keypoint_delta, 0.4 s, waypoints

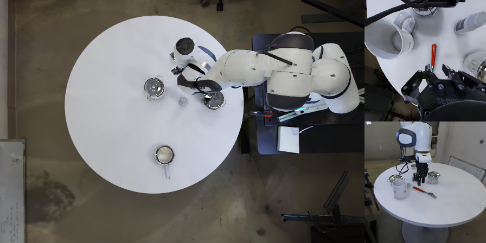R 6 1364 353, 0 100 -1, -83 0 -56, 44. Camera 1430, 0 100 7, 100 0 0

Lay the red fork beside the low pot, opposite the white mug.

R502549501496499497503499502
